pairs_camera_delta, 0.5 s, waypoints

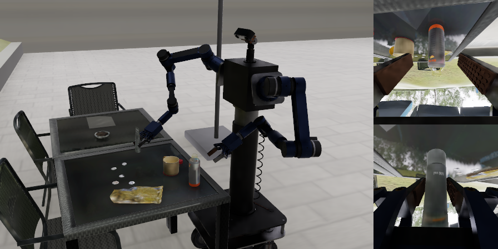R -297 116 2057, -65 65 -40, 68 27 -68, 38. L 129 177 1795, -79 61 -5, 30 33 -89, 74. Camera 922, 0 -94 -34

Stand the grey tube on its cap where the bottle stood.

R: position x=+93 y=+37 z=-1 rotation rx=-1.1 ry=-4.0 rz=-2.3 grip=-38 | L: position x=+0 y=+3 z=-1 rotation rx=+0.1 ry=-0.3 rz=-0.2 grip=+1
